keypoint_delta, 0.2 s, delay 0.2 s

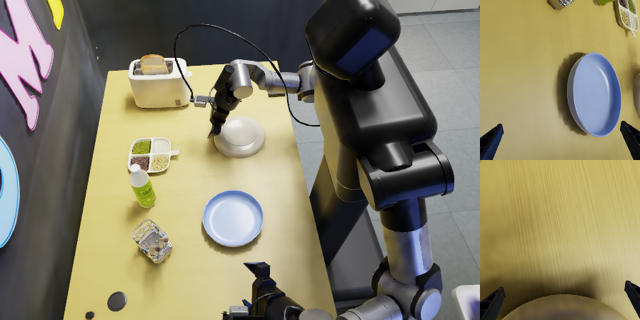R -115 1047 896, -47 88 3, 6 0 100, 103. L 16 944 263, -52 61 60, 3 -69 73, 103. Camera 1105, 0 82 57, 100 0 0

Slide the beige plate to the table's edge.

R519538497499501502505502502 L500500500
